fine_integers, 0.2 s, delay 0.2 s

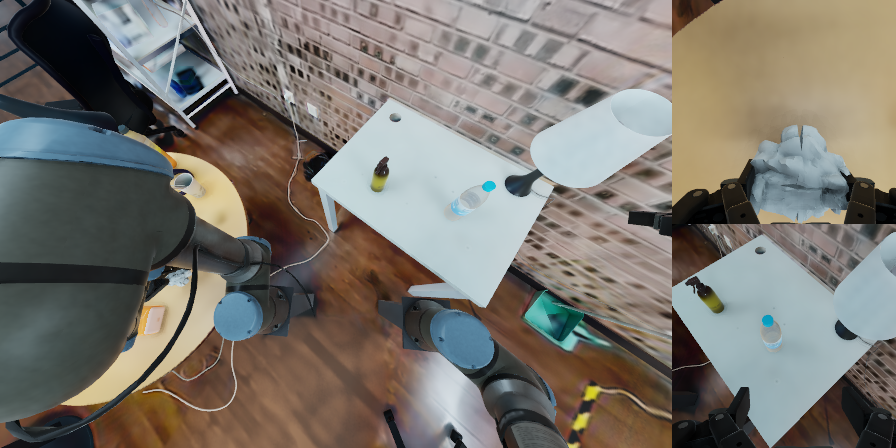R 245 -499 432, 48 12 -87, 25 -97 0, 87. L 90 616 37, 0 -1 -100, -76 64 -1, 71. Camera 81 4 761, 32 7 -95, 8 -100 -5
24518,-49867,43237,-29509,-3689,-7845,8704,9008,61625,3727,13243,-28485,91,7056

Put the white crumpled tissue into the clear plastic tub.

24505,-49865,43210,-29506,-3701,-7854,8708,9034,62444,5009,13285,-28473,60,6715
